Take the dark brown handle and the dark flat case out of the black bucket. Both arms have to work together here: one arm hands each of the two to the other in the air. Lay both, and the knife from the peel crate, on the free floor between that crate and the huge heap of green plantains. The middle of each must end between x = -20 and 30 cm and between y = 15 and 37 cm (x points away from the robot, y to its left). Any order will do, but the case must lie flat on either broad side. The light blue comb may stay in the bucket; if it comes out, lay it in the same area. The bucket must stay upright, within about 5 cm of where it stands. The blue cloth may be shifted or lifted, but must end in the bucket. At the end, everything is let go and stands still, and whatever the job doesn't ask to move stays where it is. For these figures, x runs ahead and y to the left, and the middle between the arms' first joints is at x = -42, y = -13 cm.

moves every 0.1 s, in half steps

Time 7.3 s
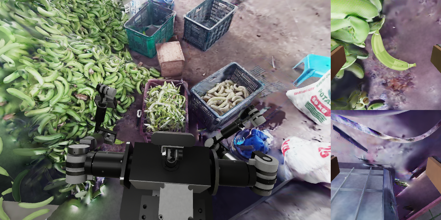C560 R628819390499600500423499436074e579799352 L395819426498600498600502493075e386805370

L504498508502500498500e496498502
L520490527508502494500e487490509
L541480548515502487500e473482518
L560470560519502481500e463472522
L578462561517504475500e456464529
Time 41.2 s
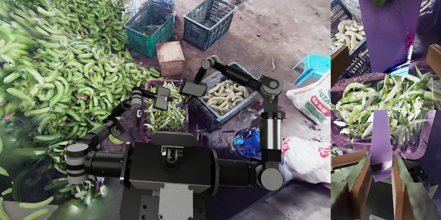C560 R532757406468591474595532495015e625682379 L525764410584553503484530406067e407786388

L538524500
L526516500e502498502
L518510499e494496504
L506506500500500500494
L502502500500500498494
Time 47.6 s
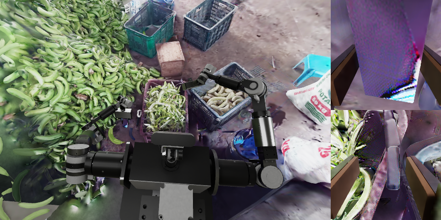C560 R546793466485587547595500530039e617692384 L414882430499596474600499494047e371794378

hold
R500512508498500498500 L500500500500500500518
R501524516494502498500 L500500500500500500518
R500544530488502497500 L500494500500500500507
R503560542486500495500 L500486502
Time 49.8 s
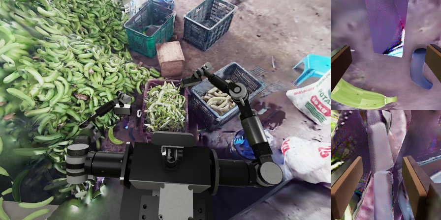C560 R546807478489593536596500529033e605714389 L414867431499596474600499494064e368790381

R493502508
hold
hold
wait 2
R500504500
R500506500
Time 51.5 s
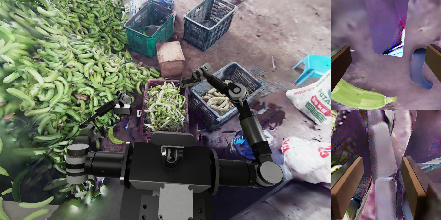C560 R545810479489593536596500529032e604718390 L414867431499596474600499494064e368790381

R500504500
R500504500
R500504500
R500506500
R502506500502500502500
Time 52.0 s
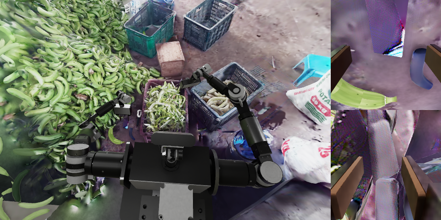C560 R544812479489593536596501529032e604719390 L414867431499596474600499494064e368790381

R502504500
R502502500
R498502500
R496502500
R496500498
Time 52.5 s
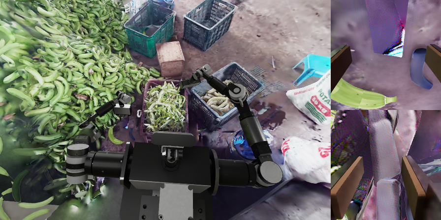C560 R544812479488592536596501529032e605719390 L414867431499596474600499494064e368790381

R496500498
R496500498e502514500
R496500498e502514500
R494502498
R494500498
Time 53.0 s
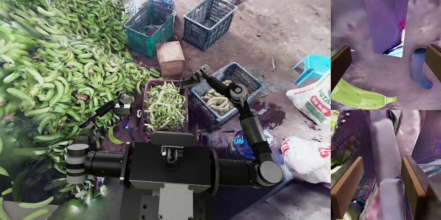C560 R543812479488592536596501529032e605721390 L414867431499596474600499494064e368790381

R496500498
hold
R500500496
R502500496
R500500500
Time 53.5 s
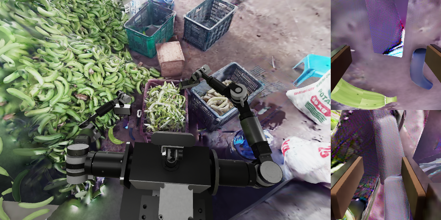C560 R543812478488592536596501529032e605720390 L414867431499596474600499494064e368790381

R500500500
hold
hold
hold
hold
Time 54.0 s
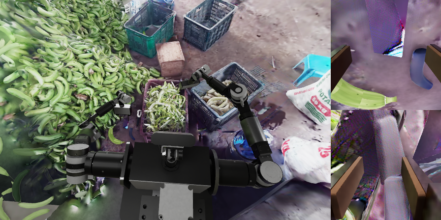C560 R543812478488592536596501529032e605720390 L414867431499596474600499494064e368790381

R502500500
R504500502
R504498502
R504498502
R504498502
R504500502498498498500
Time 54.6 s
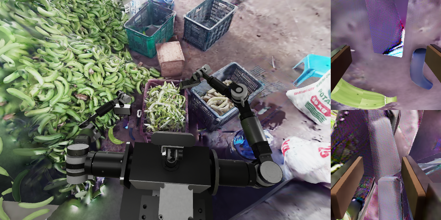C560 R544812478489593536596500529032e606720390 L414867431499596474600499494064e368790381

R504500502
R504500502
hold
R502500498
R500500496
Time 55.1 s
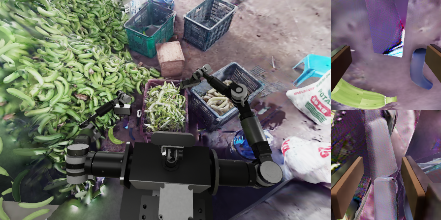C560 R545812478489593536595500530032e606720390 L414867431499596474600499494064e368790381

R500500500
hold
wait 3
R498500498
R496500496
R496498498
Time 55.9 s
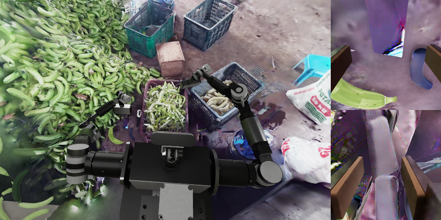C560 R544812478489593535596500530032e606720390 L414867431499596474600499494064e368790381

R498498496
R500500496
R502500496
R500500496
R500500496
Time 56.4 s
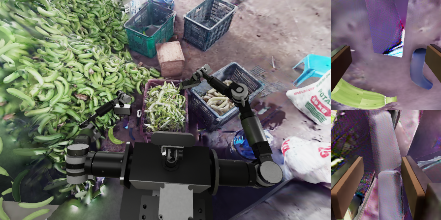C560 R544812477489593535595500530032e606720390 L414867431499596474600499494064e368790381

R498500498
R496498498
R496500498
R496500498e504508502
R496500498e504510502
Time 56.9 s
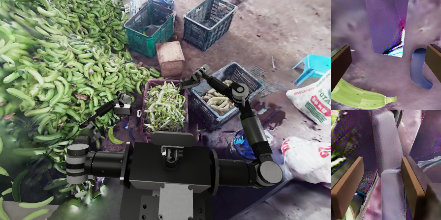C560 R544812477489593536595500530032e606720390 L414867431499596474600499494064e368790381

R494500498
R494500498
R496500498
hold
R500500498
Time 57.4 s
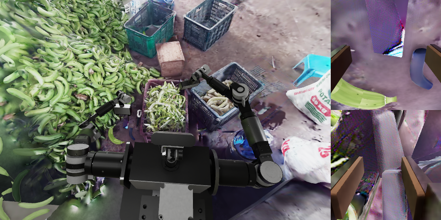C560 R543812476489593536595500530032e606721390 L414867431499596474600499494064e368790381

R502500496
R502500496
R502500496
R502500496
R504500496
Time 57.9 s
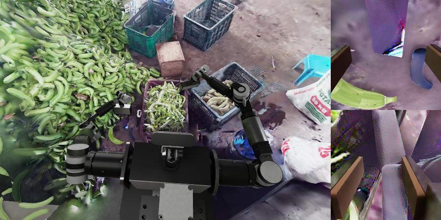C560 R543812475489593535595500530032e608720390 L414867431499596474600499494064e368790381

R504500496
R502500496
hold
Re508508502
Re508508502
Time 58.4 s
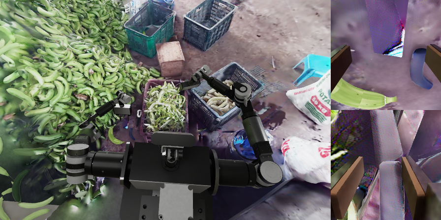C560 R544812474489593536595500530032e609720390 L414867431499596474600499494064e368790381

hold
hold
hold
hold
hold
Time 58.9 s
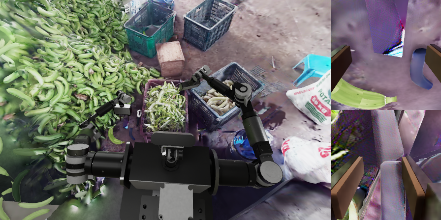C560 R543812474489593536596500530032e609721390 L414867431499596474600499494064e368790381

hold
hold
R502500502500500500494
R502500502502500500494
R502502500502500500488
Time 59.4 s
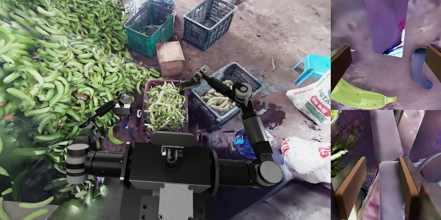C560 R544812474489593536596500530024e610721390 L414867431499596474600499494064e368790381

R502502500500500500488
R500500502500500500489
R500498502500500500490
R500500500500500500491
R500500500500500500495
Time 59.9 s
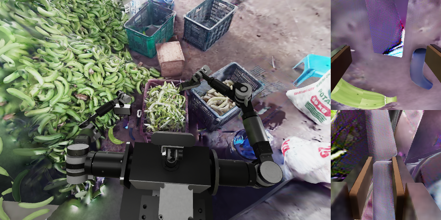C560 R544812474489593536596500529016e610721390 L414867431499596474600499494064e368789381

R500500500500500500495
R500500500500500500494 L506478502500500496494
R500500500500500500504 L512456505501502490494
L521422511503502482489
L529394512505500478491
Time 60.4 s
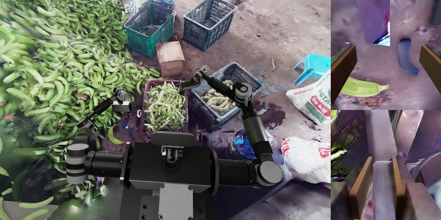C560 R544812474489593536596500529016e610721390 L418854432509596475599489493054e364787382

L531384514507500476500
L531384514504502474500
L529382516504502474500
L531380516506500474500
L531382514506500474500
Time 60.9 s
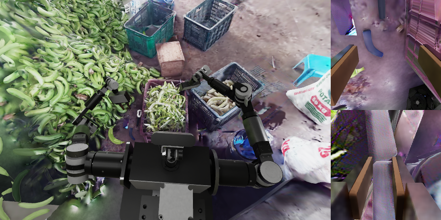C560 R544812474489593536596500529016e610721390 L427822436532592479593465491052e360780384

L531382514505502476500
L533382514504502474500
L537384514506500474500
R500490500 L557398507506498470500
R500480498 L576410501506498466500
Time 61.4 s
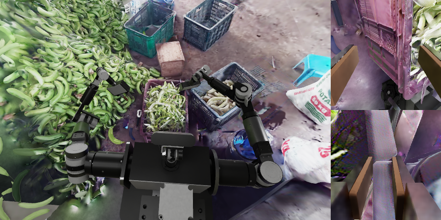C560 R544811474489593536596500530016e610719390 L439793438556581483581442489052e361775388

R499450488 L592424496506498464500
R499424476 L602432492508498461500
R492408462502504506500e538440492 L604436490508496459500
R485402451503506510500e545436487 L604436490506496460500
R468414438503514522500 L603436488506498462500
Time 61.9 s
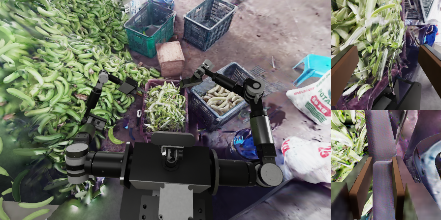C560 R540790464484591537597506525016e619705388 L466774437582556490555417486052e373784386

R453426427504520534500 L603434488506498462500
R449432421506522538500 L605448482504498466500e579548481
R445434419506524538500 L607462473504498472500e583548479
R447436419506524538500 L610478459501498480500
R447436421506524538500 L609494449499500488500
